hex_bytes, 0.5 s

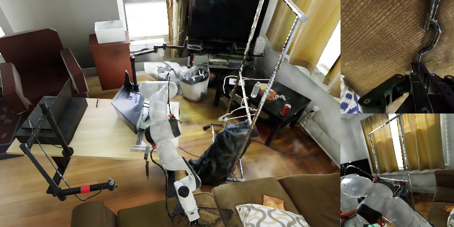R 172 1501 507, 27 95 -18, 49 2 87, 6. Camera 1560, 0 70 72, 100 0 0

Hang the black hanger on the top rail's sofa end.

71590B3AE82385C7BFFF5
